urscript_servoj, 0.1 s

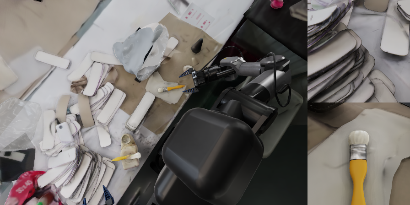R joints 27 -67 22 -81 8 -49 -54, 199 -341 71, 58 64 -50, 74 -67 0, 95. L joints 31 24 54 -123 -87 -78 -39, 235 412 244, 75 -32 -59, -36 -93 4, 101. Camera 187 -4 1037, 9 -13 -99, -81 -58 0
servoj([0.4688, -1.1692, 0.3906, -1.4113, 0.1361, -0.8519, -0.9434]) # right
rq_move(16) # right
servoj([0.5441, 0.4153, 0.9340, -2.1389, -1.5102, -1.3645, -0.6725]) # left
rq_move(0) # left

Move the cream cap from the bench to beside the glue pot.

servoj([0.4781, -1.1693, 0.3863, -1.4204, 0.1335, -0.8447, -0.9600]) # right
rq_move(14) # right
